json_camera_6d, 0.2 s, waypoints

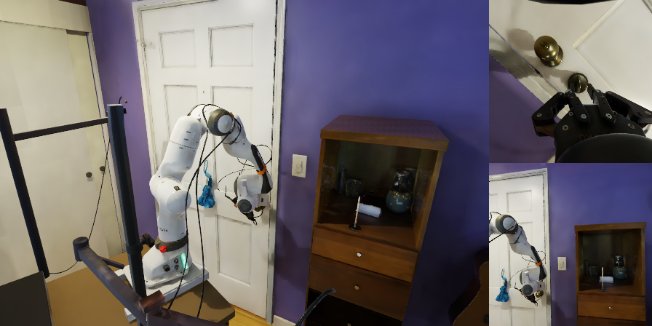R 82 159 1573, 23 -12 97, -66 -75 6, 36. Camera 184, 0 -95 -31
{"arm": {"position": [0.082, 0.159, 1.573], "rotation": [-0.717, 0.649, 0.254, -0.657, -0.751, 0.065], "gripper": 0.036}}

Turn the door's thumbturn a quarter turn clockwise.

{"arm": {"position": [0.085, 0.160, 1.585], "rotation": [-0.735, 0.631, 0.249, -0.632, -0.770, 0.085], "gripper": 0.035}}
